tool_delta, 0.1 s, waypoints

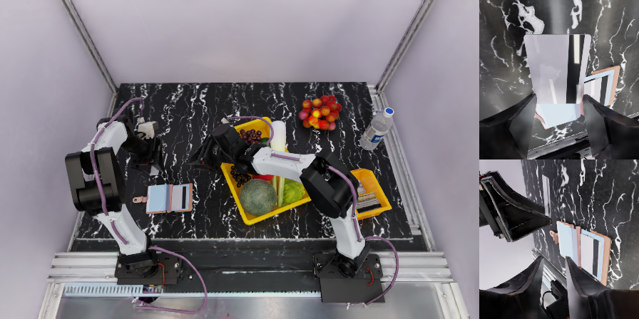R -162 839 479, -76 54 36, 56 83 -5, 23. L -306 898 490, 30 94 15, 95 -29 -9, 53. Camera 963, -1 86 50, 100 1 0

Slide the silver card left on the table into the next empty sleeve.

R499506500502499503501 L487566487478501499493
